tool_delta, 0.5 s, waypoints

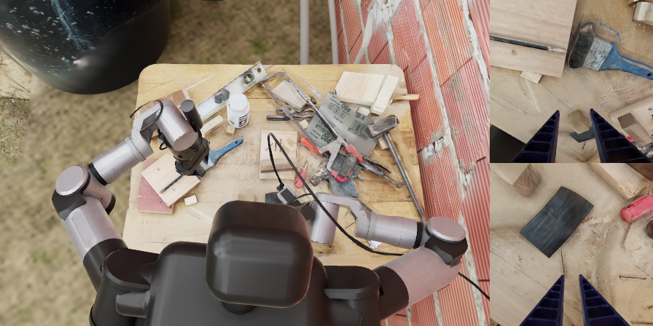R 172 1231 210, -16 97 21, 77 -1 64, 20. L -123 1174 355, 12 99 -7, 57 -1 82, 41. Camera 1302, 1 95 30, 100 -1 0

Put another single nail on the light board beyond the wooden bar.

R484490515503500493501 L500500500500500500501
